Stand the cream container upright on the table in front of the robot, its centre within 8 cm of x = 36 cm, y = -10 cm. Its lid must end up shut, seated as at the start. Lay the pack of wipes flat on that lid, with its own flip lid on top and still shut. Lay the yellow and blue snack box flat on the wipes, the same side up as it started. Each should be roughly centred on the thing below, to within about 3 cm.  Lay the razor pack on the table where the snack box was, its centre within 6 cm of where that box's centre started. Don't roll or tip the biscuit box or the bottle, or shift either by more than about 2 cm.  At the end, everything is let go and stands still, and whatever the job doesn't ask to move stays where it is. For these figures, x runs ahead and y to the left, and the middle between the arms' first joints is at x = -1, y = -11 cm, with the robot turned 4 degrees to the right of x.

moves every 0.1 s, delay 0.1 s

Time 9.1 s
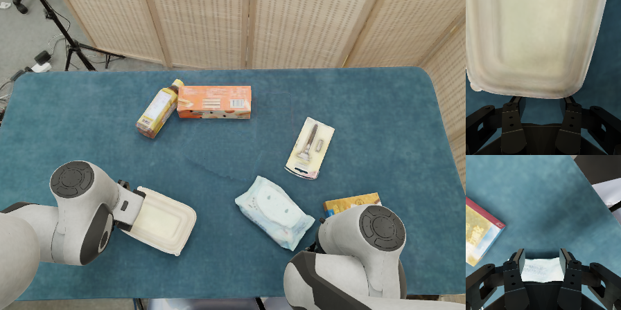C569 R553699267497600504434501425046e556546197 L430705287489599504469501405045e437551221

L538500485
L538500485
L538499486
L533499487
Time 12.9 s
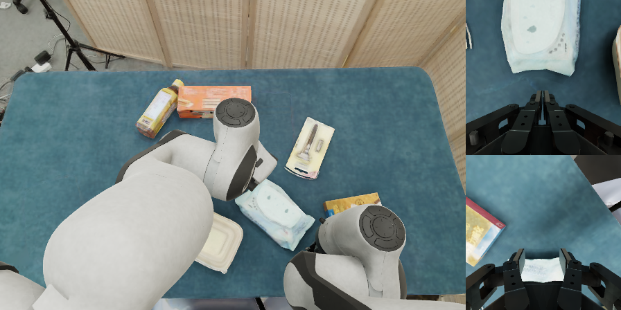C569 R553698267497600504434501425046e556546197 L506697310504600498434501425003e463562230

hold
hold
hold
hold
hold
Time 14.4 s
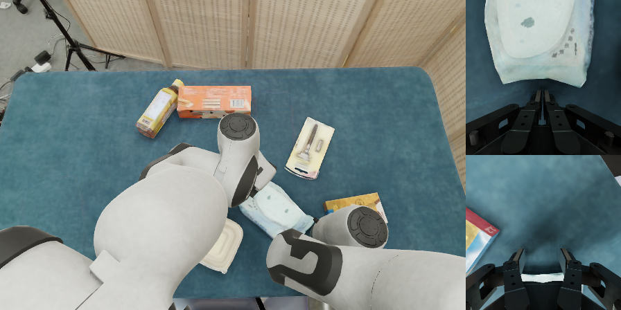C569 R553711269497600504433501426046e550552216 L508711309504600497434500425003e468569236

R493502506 L506500495
R495502505 L505500495
R495501506 L505500494
R494500507 L505499494
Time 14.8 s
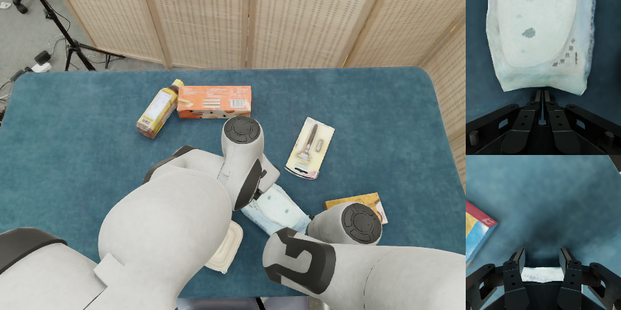C569 R551711271497600504433500426046e549552217 L510711308504600497434501425003e468569235

R494499507 L506498493
R494491506 L505490494
R495483506 L505482494
R495475506 L504475493
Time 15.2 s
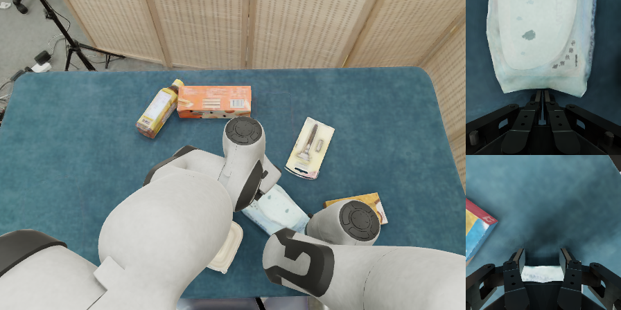C569 R550709271497600503433500426046e550551213 L510708308504600498434501425003e468567234

R495473505 L504474492
R496481505 L505483492
R496488505 L505491493
R496496505 L505498493
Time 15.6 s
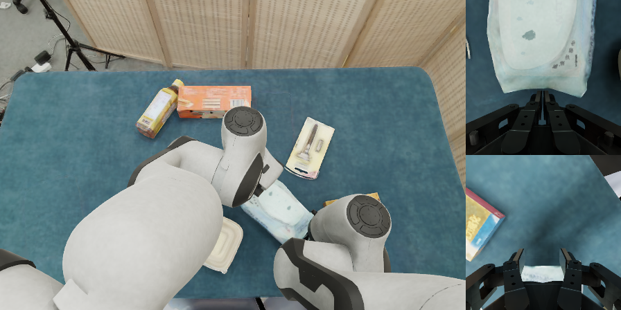C569 R550702271497600503433500426046e553547205 L510700308504600498434501425003e465564230

R496497506 L505499494
R496497506 L505499494
R496497506 L505499494
R496497506 L505499494
R496497506 L505499494
R496497506 L505499494
R496497506 L505499494
R493491505 L501492492
R489484505501499500500 L497486490
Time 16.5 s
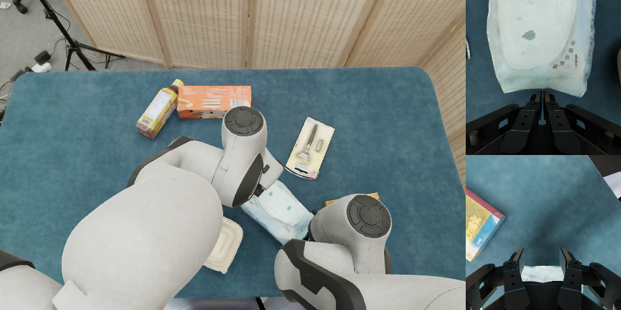C569 R550701271497600503433500426046e554547201 L510700307504600498434501425003e463562229

R475469501501495500500 L478470481499495500497
R464460498501492500500 L463461473499491500514
R451467494501489501500 L447468465499489500500
R447481493501488501500 L442482462500488500500
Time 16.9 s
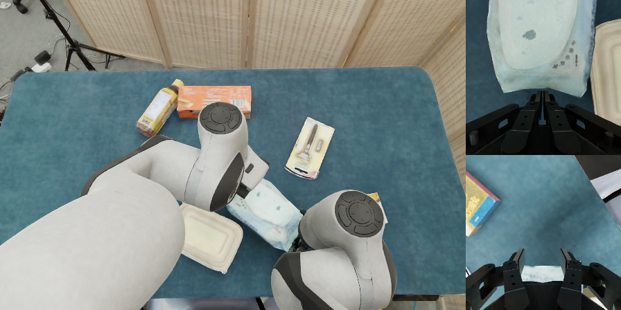C569 R540690269497600502440500420046e557545191 L497689302504600498441501419008e454555222

R445495494501488501500 L441497462500487500491
R444497495501488501500 L442499463501487500486
R448498496501489501500 L448498466500489499489
R450499496501489501500 L453499469500490500500
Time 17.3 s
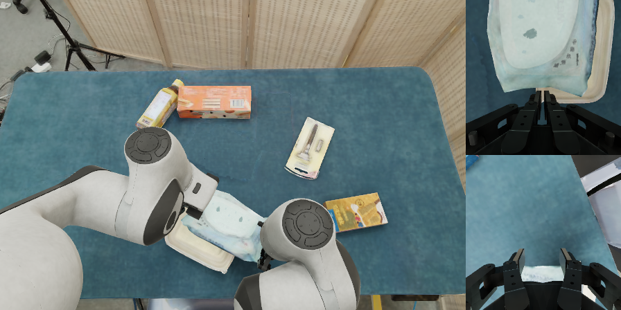C569 R517687264497600502458500409046e554545188 L468686287504600498459500409003e437547209

R464508498500493501500 L469508478500493500500
R474517500500496501500 L481517484501495500500
R487524503 L496525492
R491523504 L501526496
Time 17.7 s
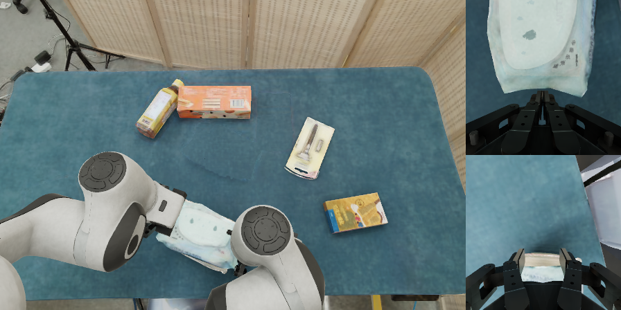C569 R508692263497600501465500406046e549545194 L457691281504600499467500406003e432546205

R494513504 L505516499
R494506504 L506507499
R494499504 L505500498
R494499503 L505500497
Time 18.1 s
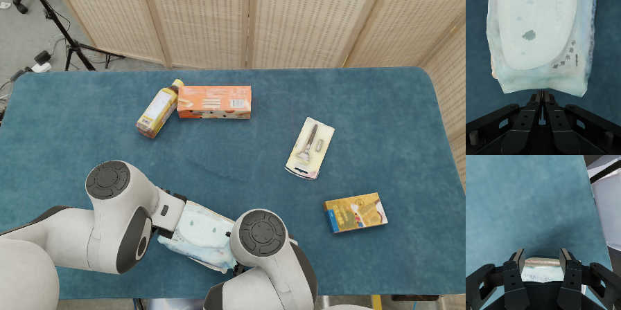C569 R508698263496600501465500406046e545547200 L457697281504600499467501406003e436547211

R494499503 L505500497
R494499503 L505500497
R494499503 L505500497
R494499503 L505500497
R494499503 L505500497
R494499503 L505500497
R497499502 L502500498
R499499502 L500500499
R509499498 L490500502
R518499495 L481500505
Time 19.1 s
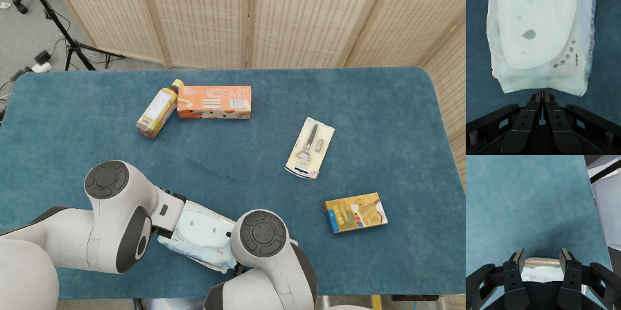C569 R509698263496600502465500406046e546547199 L456697281504600499467501406003e436547211

R519499493 L480499506
R512498495 L488498504
R503483499 L498483501
R502469500 L499469500
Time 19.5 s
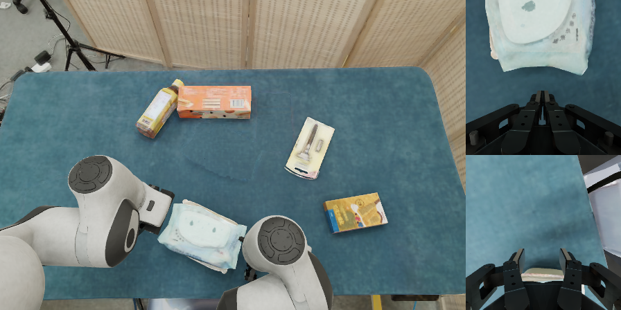C569 R514696261496600502465501406046e550546193 L450695284504600499466501406003e433547208

R506462502500499500500 L503461499
R510467501500498501500 L507466497499499500497
R528485508500496502500 L530484497499496499514
R543494515500494503500 L547494498499493497506
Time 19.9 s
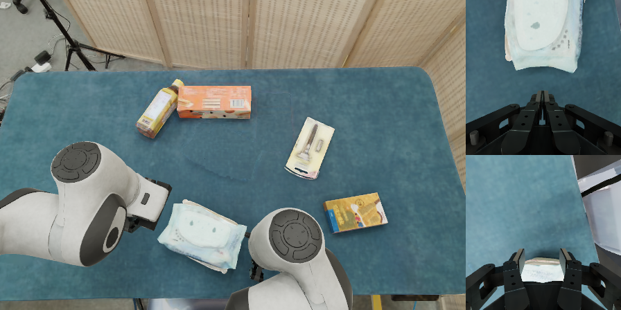C569 R517683262495600503467501406046e558544182 L453682284505600499468501405003e427545200

R559502521501492504500 L563502497499492496511
R561501522501490505500 L566503499499491496500
R562501522501490505500 L569502500499491496510
R562501523500491505500 L569502500499491495506
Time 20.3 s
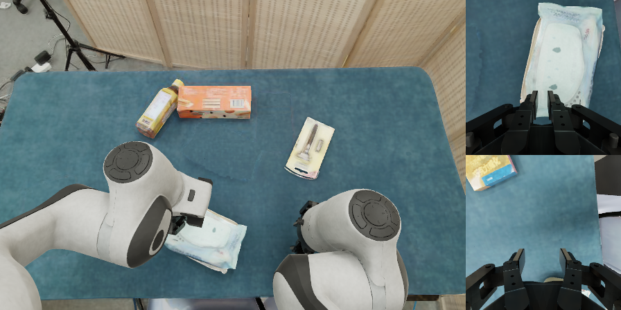C569 R545683271488599504480501402046e563545182 L482682283512599498481501402016e435546204

R561501523500491505500 L569502500499490495509
R560501522500490505500 L569502500499490495505
R560504522500490505500 L571505501500491496509
R559508522499491505500 L571508501500491496506
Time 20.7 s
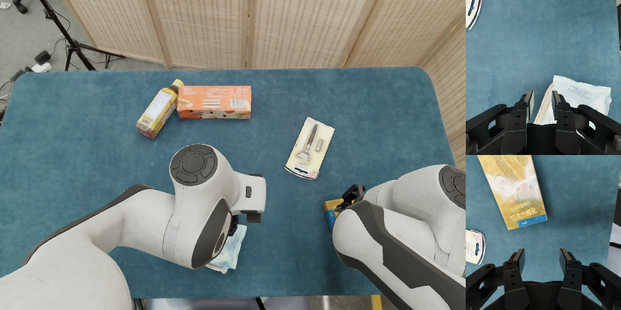C569 R571683279481598502494501400046e564546193 L511682282519598499495500400027e448549210

R559519523499491505500 L571520502500491495509
R558527523500490506500 L571528503500491495506
R557533522500490506500 L570534503501490495509
R557532522500491506500 L571532503501490496506
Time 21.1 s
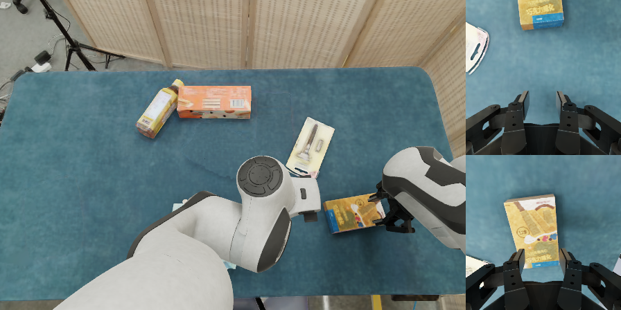C569 R596693286475597498508500400046e561553216 L541693283525597502509500400038e465558218

R546524520500493505500 L558525503501493496507
R536519517500494504500 L546521504500494497500
R518511511500496502500 L524511504500496498500
R509506507 L513504502
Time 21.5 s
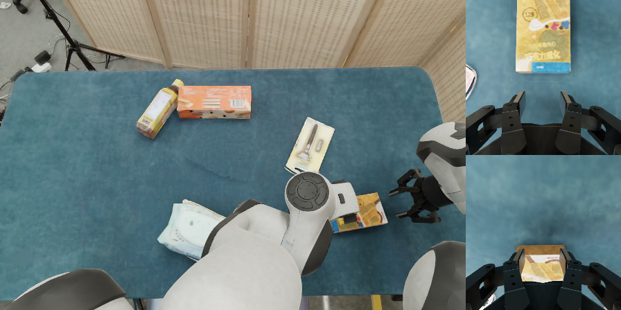C569 R612702292470595495516500401046e562563234 L560702283529595505517500401045e477568223

R501502503 L503499501
R500500502
hold
hold
hold
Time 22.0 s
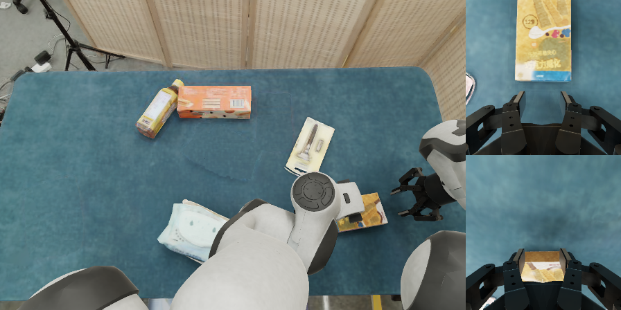C569 R612702293470595495516500401046e563565236 L561702284530595505517500402045e479569224

hold
hold
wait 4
R499505499 L500505500
R498510498 L500511500
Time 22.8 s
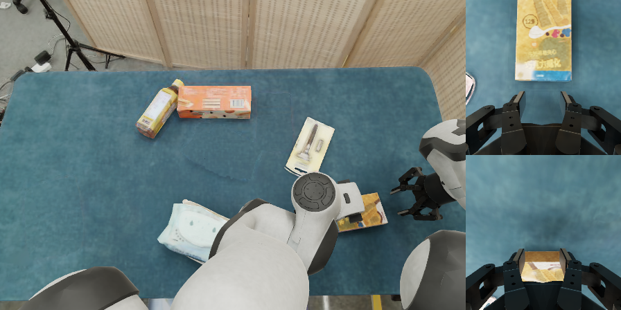C569 R612702293470595495516500401046e563565236 L561702283529595505517500402045e479570224

R497518497500501500500 L501519500501501500500
R496522497 L503522501
R495516498 L506515502
R494509499 L508508502
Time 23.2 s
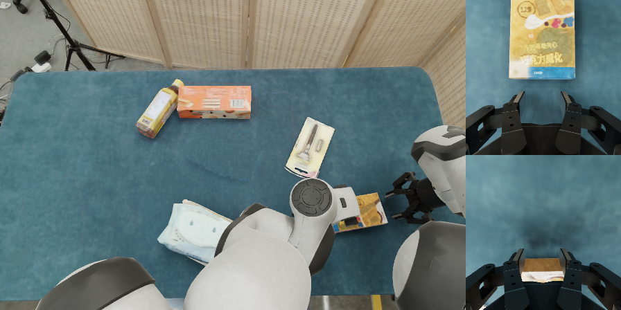C569 R610710291469595495516500401046e563568239 L561710283529596506517501401045e482573226

R493501500 L510501502
R493500498 L508501501
R493499498 L507501502
R493499499 L507500502
